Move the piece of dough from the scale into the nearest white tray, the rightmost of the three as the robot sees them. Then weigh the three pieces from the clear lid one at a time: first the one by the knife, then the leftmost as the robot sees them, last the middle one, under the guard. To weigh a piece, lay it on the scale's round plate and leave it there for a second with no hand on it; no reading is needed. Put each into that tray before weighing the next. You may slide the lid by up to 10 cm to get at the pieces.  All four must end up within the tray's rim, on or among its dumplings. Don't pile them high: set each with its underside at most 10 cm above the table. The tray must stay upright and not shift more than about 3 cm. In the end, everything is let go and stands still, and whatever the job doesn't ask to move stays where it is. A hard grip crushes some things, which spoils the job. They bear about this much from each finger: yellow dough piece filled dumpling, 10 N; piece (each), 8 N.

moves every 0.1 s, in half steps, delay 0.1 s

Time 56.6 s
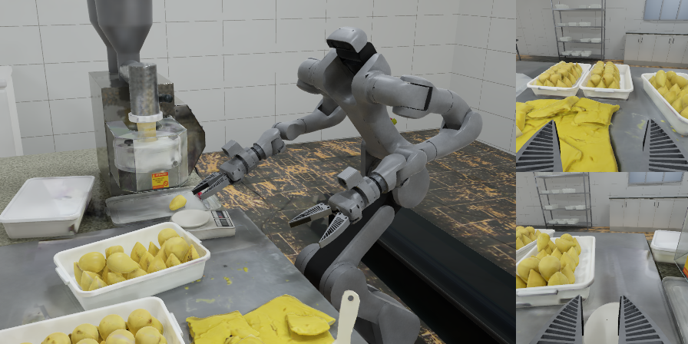C520 R452679687425540448444504583051e584629778 L532664578421535450446499584119e671611664 E500539

R531536629504488498500
R517536630504490498500
R496536629504490498500
R482536625503488499500
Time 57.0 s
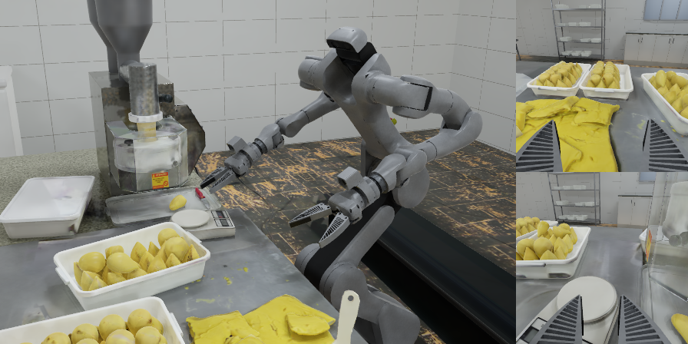C520 R455685713430542442437502578051e589616785 L532664578421535450446499584119e671611664 E500539

R464538616503488499500
R447536610500488500500
R432532599499488502500
R419532594501488503500
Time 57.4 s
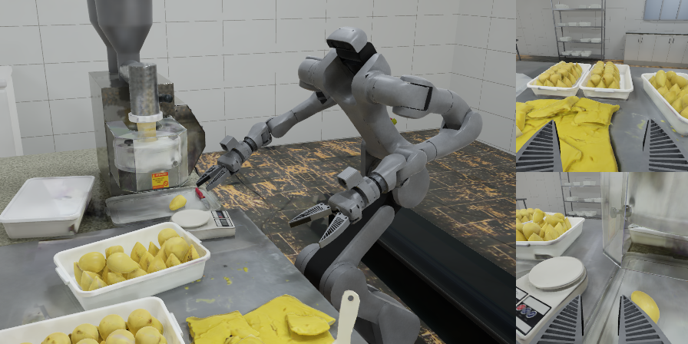C520 R447693737436543437430502572051e579619789 L532664578421535450446499584119e671611664 E500539

R420526577501488503500
R423520565499490502500
R451508534
R481498505
